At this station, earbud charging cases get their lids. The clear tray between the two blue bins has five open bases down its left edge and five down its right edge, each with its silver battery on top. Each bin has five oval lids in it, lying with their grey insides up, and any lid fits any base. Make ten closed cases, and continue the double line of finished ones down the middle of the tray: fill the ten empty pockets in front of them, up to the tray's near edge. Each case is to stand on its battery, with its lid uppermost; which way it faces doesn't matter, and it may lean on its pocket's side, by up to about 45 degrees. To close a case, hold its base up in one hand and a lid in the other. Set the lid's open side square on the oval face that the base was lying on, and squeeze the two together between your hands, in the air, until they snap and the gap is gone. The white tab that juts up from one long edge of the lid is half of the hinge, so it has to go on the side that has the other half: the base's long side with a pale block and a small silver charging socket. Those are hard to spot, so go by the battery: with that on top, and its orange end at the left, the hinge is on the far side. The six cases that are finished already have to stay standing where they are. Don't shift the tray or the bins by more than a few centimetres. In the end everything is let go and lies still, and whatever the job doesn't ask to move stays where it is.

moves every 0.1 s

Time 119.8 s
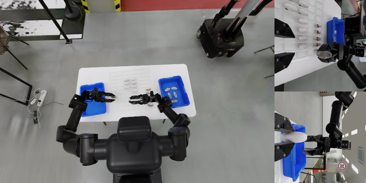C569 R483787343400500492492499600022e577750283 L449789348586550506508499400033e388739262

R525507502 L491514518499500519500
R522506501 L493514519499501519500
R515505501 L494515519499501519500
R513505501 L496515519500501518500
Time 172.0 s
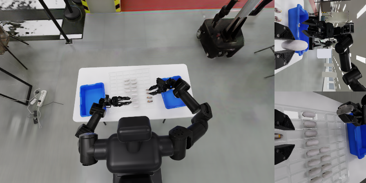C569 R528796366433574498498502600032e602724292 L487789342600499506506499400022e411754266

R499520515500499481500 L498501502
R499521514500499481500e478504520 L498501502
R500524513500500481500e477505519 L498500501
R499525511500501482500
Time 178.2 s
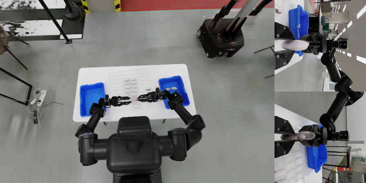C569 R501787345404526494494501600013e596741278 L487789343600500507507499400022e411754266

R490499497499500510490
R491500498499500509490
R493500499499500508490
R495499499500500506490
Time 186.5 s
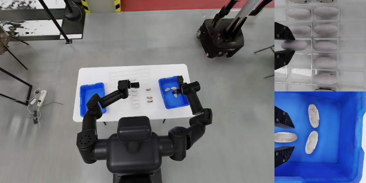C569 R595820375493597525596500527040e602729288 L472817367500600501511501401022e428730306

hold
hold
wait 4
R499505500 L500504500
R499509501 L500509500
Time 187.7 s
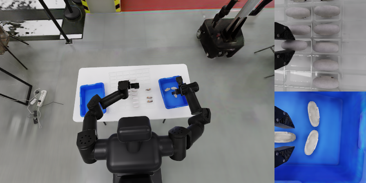C569 R594825376493597524596500527040e600730289 L472820368499600502511502401022e430731305

R499506502500499500500 L502508498
R499507502 L502509498
R500505502 L502507498
R500502501 L501504498
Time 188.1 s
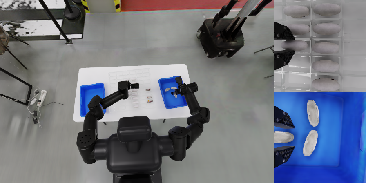C569 R594827376493597524596500528040e599730290 L472823368499600502511502401022e431732304

L502502498
L502501498
L502501498
L502501498
L502501498
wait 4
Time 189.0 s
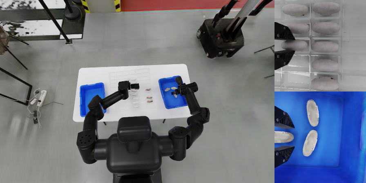C569 R594827376493597524596500528040e599730290 L472823368500600501511501401022e431732304

R500500500500500500474 L500500500499500500516
R500500500500500500474 L500500500499500500516
R500493498500500500480 L499493501500500500513
R501487497500500500492 L499486501501500500505
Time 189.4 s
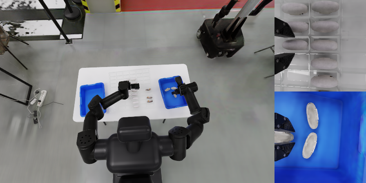C569 R593825376492597524596501529022e600729289 L473822367500600500511500401036e429732304

R503471492504496504492 L499476501501500496500
R502458488507492508492 L501469500501501491500
R497451483508491509490 L501465501501500486500
R487450481509490511490 L503466499501500484500
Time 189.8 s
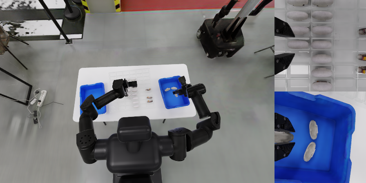C569 R589808372476592532591511539022e612722278 L474809367515599502510500401036e419730302

R482456481509489511490 L504469495501500483500
R480464481508489510490 L506470493501500483500
R476473482508489510490 L508471491501500483500
R478479483508489510490 L510472489502500483500
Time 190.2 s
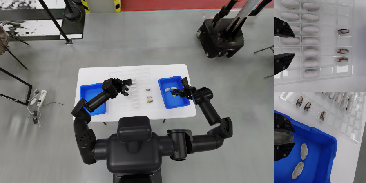C569 R578792366454580538581520556022e621713266 L478796364539592504510500400036e407732295

R477484483507489510490 L511477487501500483500
R476486485507490510490 L511482486501500483500
R473487486508489511490e502499486 L510487487501500484500
R472489485508489511490e499507487 L509490487500500484500
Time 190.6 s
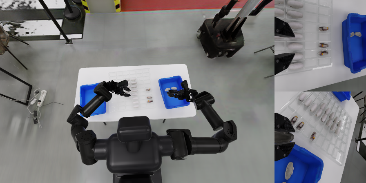C569 R567785361436566538567524570022e623710260 L484788359561579505509500400036e401737286

R469490487507490512490 L510493487500499483500
R468492487507490512490 L510495486500499483500
R468492489508490512490 L511497485500500484500
R468494488508490512490 L511497486501500484500
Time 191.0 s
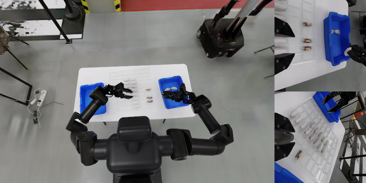C569 R553781356420549534550525583022e620717257 L490784353578562507508500400036e399743276

R468492490508490512490 L512498487500500483500
R468491491508490512490 L512499487499500484500
R467491492508490512490 L513498488500499484500
R467491492508490512490 L514497489500499483500
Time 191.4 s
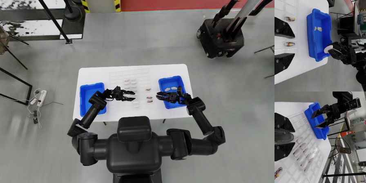C569 R539776351408530525532522592022e614728257 L496782349591541507508501400036e401748268

R467491493508489513490 L515499490499500483500
R467491493509489513490 L516499491500500484500
R467492494509490512490 L517499492500500484500
R469493494507491511490 L516499493500500484500
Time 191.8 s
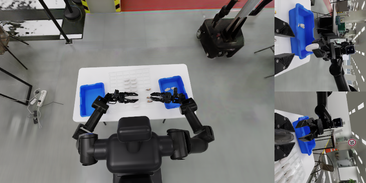C569 R526773347401510512513514598022e605739261 L503779345598517507507501400036e408753264

R481495498504495507490 L510501496499500490500
R484496499504495506490 L509501497499500492500
R484496497506494507490 L511498498501500490500
R482497497505494507490 L511500498500500490500
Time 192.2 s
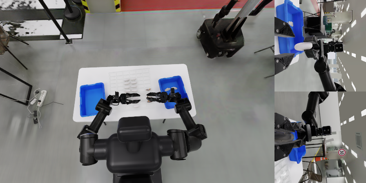C569 R518771346400499503503508600022e597745265 L507778344600503507507501400036e415756263

R489499499502496505490 L507502499499500494500
R492498500503497504490 L507501499499500495500
R492498500503496505490 L508499499500500494500
R491499500503496505490 L508499500500500494500
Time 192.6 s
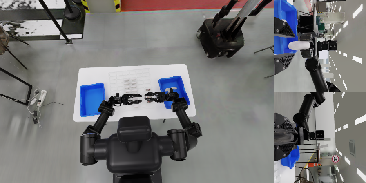C569 R515770345400492497497503600022e591748269 L510778344600494507507500400036e421758264

R492499500503497504490 L507500500500500494500
R495500500502498502490 L505499501500500496500
R495500500501499502490 L506500501500500497500e502498508
R494499500501499502490 L506498501e500497509
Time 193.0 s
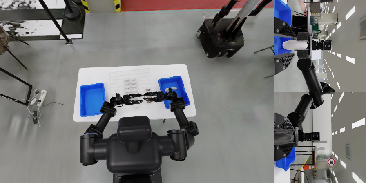C569 R512769345401488494494500600022e587750271 L513777344599488508508500400036e424758265

R494499499 L506502499
R497500500 L502501500
hold
hold
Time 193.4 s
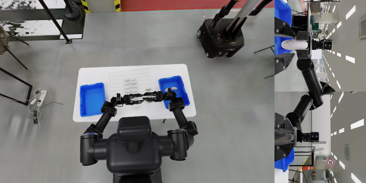C569 R511769345401487493493500600022e586750272 L514777344599488507507500400036e424758266

hold
hold
hold
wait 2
L500499500500500499464
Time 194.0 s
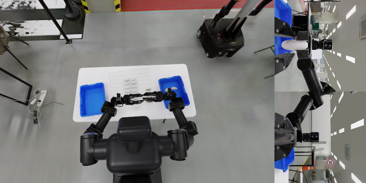C569 R511769345401487493493500600022e586750272 L514778344599488507507500400031e424758266

L500499501500500499464
L500499501500500500475
L500499500500500500479
L500499500500500500479
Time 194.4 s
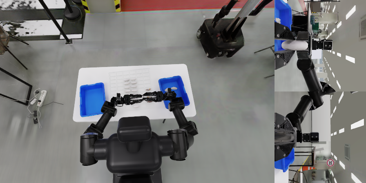C569 R511769345401487493493500600022e586750272 L514778344599488507507500400022e424758267

L500499500500500500479
hold
R502500500500499499514 L499500500
R503501500500499498511 L497500500
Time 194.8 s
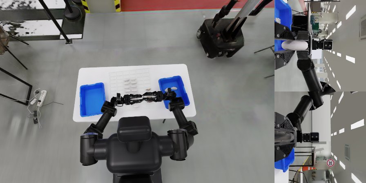C569 R511769345401488493493500600027e587750272 L514777344599488507507500400022e424758266

R510504502501499492508 L489503499
R517507503502499486500 L481506499
R523510509503499482500 L473510501500500502490
R524514513503499480500 L471513500499500504490e482495501
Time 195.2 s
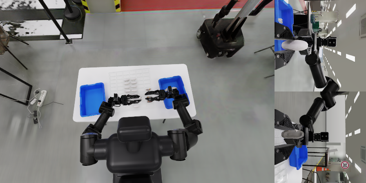C569 R517774347401508492492499600032e593745274 L506779343599489506506500400022e421757266

R522515519503499480500 L470514501499499504490e481494500
R518516522502499480500 L472515500500500504490
R514517525502499480500 L472516500500500504490
R512518526503499480500 L471515501499499504490
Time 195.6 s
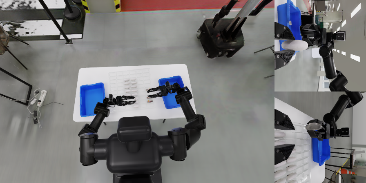C569 R523782356408537491489498599032e596739282 L495785343600494506506500400022e415755266

R509517527503499480500 L475513502499499504490
R508517527502499480500 L479511501500499504490
R506516527503499481500 L484509501500499504490
R502516527503498481500 L487508501500499504490
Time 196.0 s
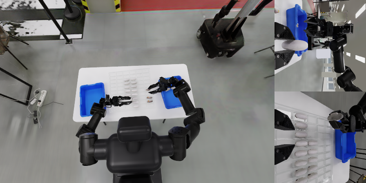C569 R526790367423563492487497599032e593734291 L488788343600499507507500400022e412754266

R501518525502498481500 L493505500
R501519524502499481500 L497502500
R501521522502499481500 L499502500
R500522520502498481500 L498502500
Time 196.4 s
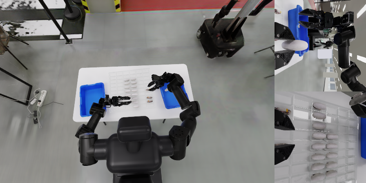C569 R527800377444583494485497599032e586731301 L487789343600500507507501400022e411754266

R501524518502498481500 L498502500
R501525516502499482500 L498502500
R500515508501499489500 L499502500
R500514504501499490500
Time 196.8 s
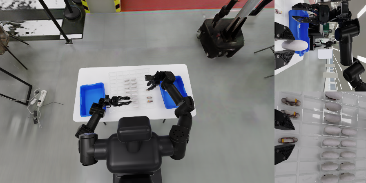C569 R527808383464593496483498598032e577730307 L487789343600500507507500400022e411754265

R504518506501500488500
R499517504501499489500
R501510503500500493500
R501508501500500493500
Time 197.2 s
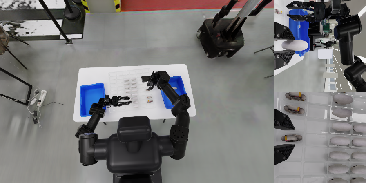C569 R528814384477597497482499598032e572729310 L487789343600500507507500400022e411754265

R502509501501500491500
R499509499501499491500
R500508500500499492500
R500505500500499494500
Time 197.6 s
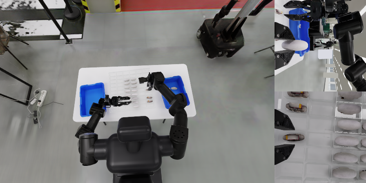C569 R528817385489599499481499598032e567729311 L487789343600500507507500400022e411754265

R501505500500500493500
R502507499501500491500
R500506498501499491500
R500503498500499496500
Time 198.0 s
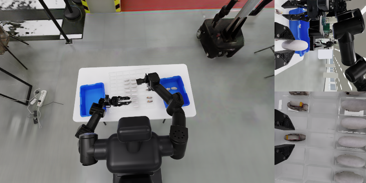C569 R528819385500600500480499598032e563729312 L487789343600500507507500400022e411754265

hold
R502500500
R502500500
hold
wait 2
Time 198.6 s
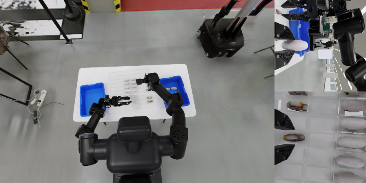C569 R528819385500600500480500598032e563729312 L487789343600500507507500400022e411754265

R502502500499499499486
R502504500499498499486
R499506499500499500489
R498507499
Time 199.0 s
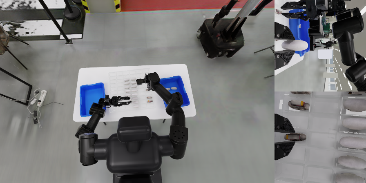C569 R529821385501600500479500598019e562729312 L487789343600500507507500400022e411754265

R498507498
R498508498
R498509498
R498508498
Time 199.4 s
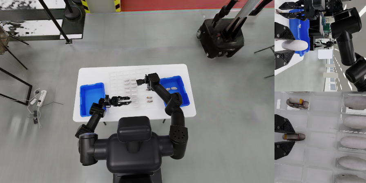C569 R529823385500600500479500598018e560729312 L487789343600500507507500400022e411754265

R498505498
R497502498
R498501498
R498501498
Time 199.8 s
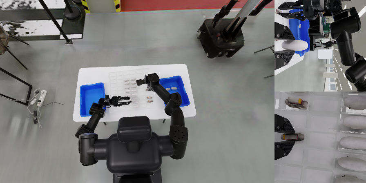C569 R529824385500600500479500598018e560730312 L487789343600500507507500400022e411754265

R499502499
hold
hold
R499500499500500500482
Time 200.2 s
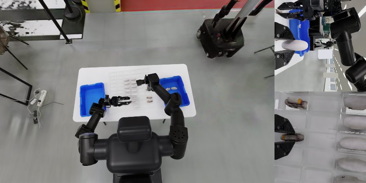C569 R529824385500600500479500598015e560730312 L487789343600500507507500400022e411754265

R499500499500500500482
R500494501500500500488
R501488502500500500488
R501478503500500500488
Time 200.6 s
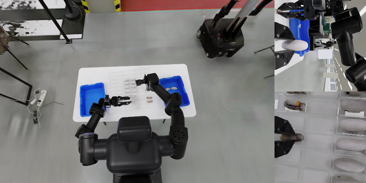C569 R527821384500600499478501598013e562729312 L487789343600500507507500400022e411754265

R502471504
R498462499500501507490
R494457492500501514490
R495463486499502518490
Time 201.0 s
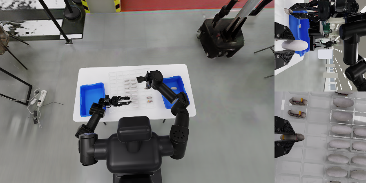C569 R524807382486599497479500598013e572728310 L487789343600500507507500400022e411754265

R492472480498502519490
R494480479498502519490
R494483480498502519490
R495487479498502519490
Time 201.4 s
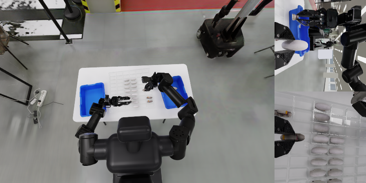C569 R519798372458591494481498598013e585731302 L487789343600500507507500400022e411754265

R495488479498502519490
R495490477497502519490
R495491477497502519490
R495493477497503518490
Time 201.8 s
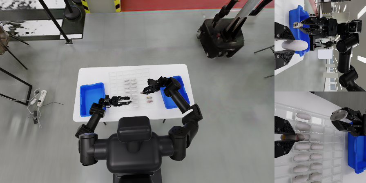C569 R514793362434574491483498599013e592736292 L487789343600500507507500400022e411754265

R494493478498503518490
R492493478498502518490
R491494478497502518490
R489494479497502518490
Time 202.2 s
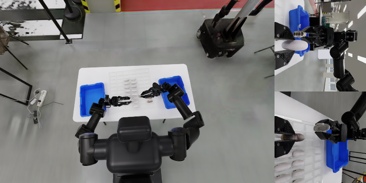C569 R509789353416553490486497599013e594741282 L487789343600500507507500400022e411754265

R487495480497502519490
R483496484497502518490
R485499488497502515490
R487498491498501512490
